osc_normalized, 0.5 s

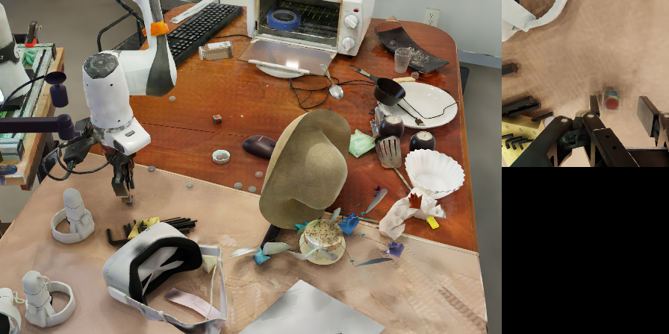R 339 -327 35, 2 -1 -100, 5 100 0, 44. Camera 560 -1400 1009, 5 76 -65, 100 -6 0

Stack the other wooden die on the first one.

[-0.001, 0.001, -0.042, -0.004, 0.003, -0.002, -0.01]
